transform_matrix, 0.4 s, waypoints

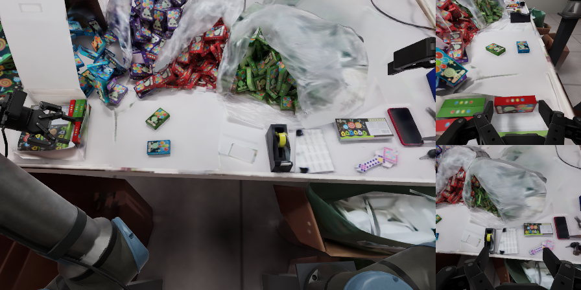R 378 -368 432, 47 -1 -88, -1 -100 1, 88. L 501 448 54, 1 -79 -61, -100 -1 -1, 79. Camera 75 5 747, 46 -4 -89, -5 -100 2
right matrix: 0.884 -0.011 0.467 0.378 -0.005 -1.000 -0.013 -0.368 0.467 0.009 -0.884 0.432; gripper: 0.088
left matrix: -0.007 -1.000 0.014 0.501 -0.609 -0.007 -0.793 0.448 0.793 -0.015 -0.608 0.054; gripper: 0.079

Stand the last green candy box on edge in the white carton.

left matrix: -0.233 -0.969 -0.077 0.516 -0.897 0.245 -0.367 0.377 0.375 -0.017 -0.927 0.091
